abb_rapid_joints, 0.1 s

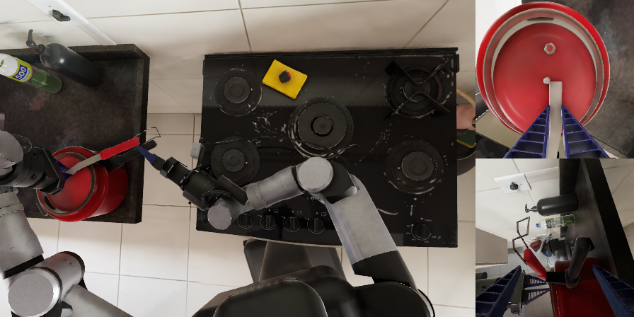R joints -76 -13 88 -88 -146 -59 -65, 467 233 129, 83 56 -3, -10 9 -99, 103. L joints -102 64 -86 -33 96 97 -8, 477 457 179, -2 21 -98, 97 25 3, 18. Camera 280 -100 896, 11 12 -99, -31 -94 -15
T_ROB_R: MoveAbsJ [-75.9,-13.5,87.7,-87.7,-145.7,-59.0,-64.8], vmax, fine, tool0;
T_ROB_R: g_MoveTo 103.0;
T_ROB_L: MoveAbsJ [-102.0,63.7,-86.1,-33.2,96.1,97.5,-8.3], vmax, fine, tool0;
T_ROB_L: g_MoveTo 17.9;

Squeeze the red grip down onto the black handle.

T_ROB_R: MoveAbsJ [-76.2,-12.9,87.4,-86.1,-145.7,-58.2,-64.2], vmax, fine, tool0;
T_ROB_R: g_MoveTo 103.4;
T_ROB_L: MoveAbsJ [-103.9,63.4,-91.8,-32.9,100.2,96.5,-8.1], vmax, fine, tool0;
T_ROB_L: g_MoveTo 0.0;
